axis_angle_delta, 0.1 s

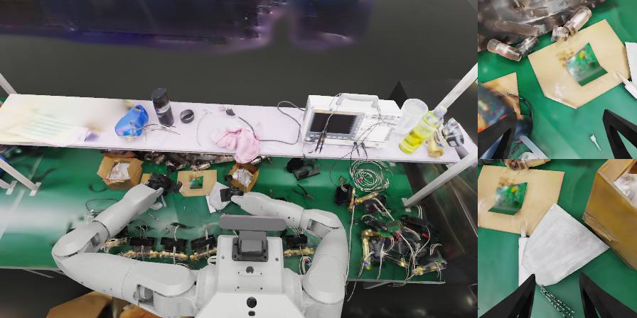R 558 109 141, 49 30 -82, 31 -94 -16, 46. L 595 405 168, 57 -21 -79, -37 -93 -1, 89. Camera -96 46 1502, 55 0 -84, 4 -100 3

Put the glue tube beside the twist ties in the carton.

right position: -1.9 1.8 -1.9; rotation: -0.01 -0.93 0.38 2.8; gripper: 4.7
left position: 0.0 0.0 0.0; gripper: 9.0
